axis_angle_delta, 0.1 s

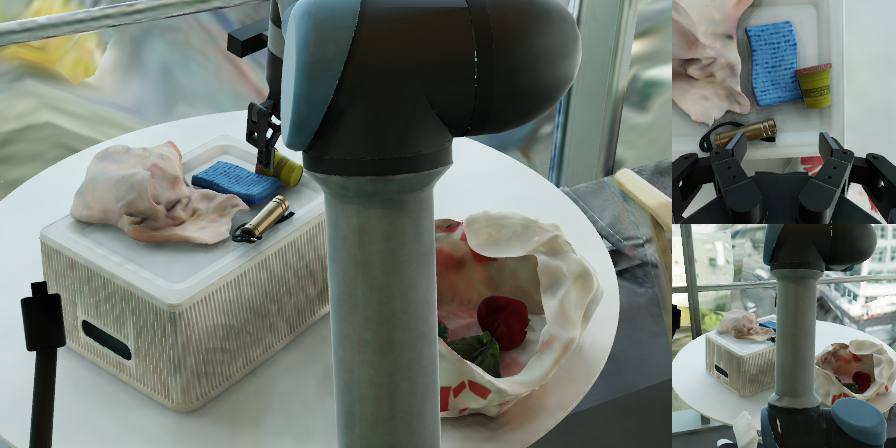R 658 102 246, 12 8 -99, 57 -82 0, 72. Camera -566 323 939, 82 -19 -55, -23 -97 0

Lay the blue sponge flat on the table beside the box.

position: 7.4 6.4 -0.9; rotation: -0.45 0.64 0.62 9.7; gripper: 7.7
